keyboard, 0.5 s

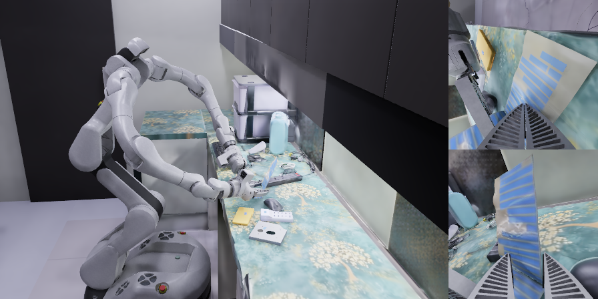R 180 809 1687, 68 30 67, 58 34 -74, 50. L 111 840 1734, 32 62 -72, -25 79 56, 0. Camera 854, 0 34 94, 100 0 0

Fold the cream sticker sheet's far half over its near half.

R> a9 r12 w2 k14 q12 l9 x1 L> a4 r9 w6
